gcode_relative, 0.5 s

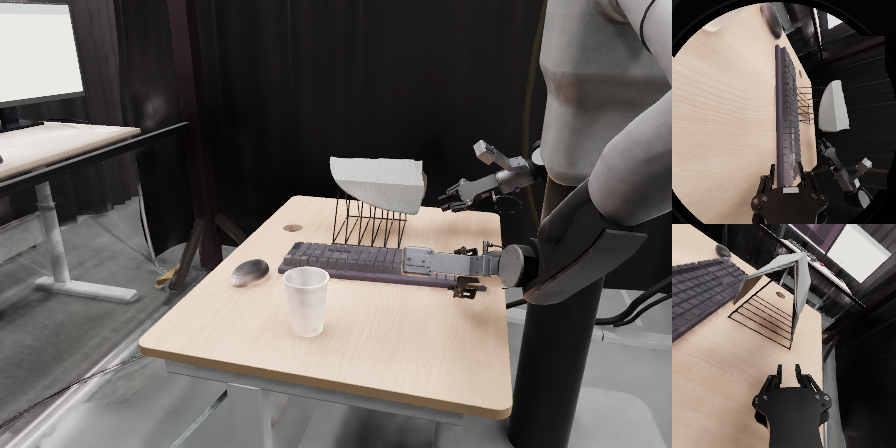R 248 -262 63, 89 4 -46, 27 -86 44, 24. L 207 126 60, 40 -77 -49, 5 -52 85, 43. Camera 201 1003 501, 24 -90 -37, -97 -26 0

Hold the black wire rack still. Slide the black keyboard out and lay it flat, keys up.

M2
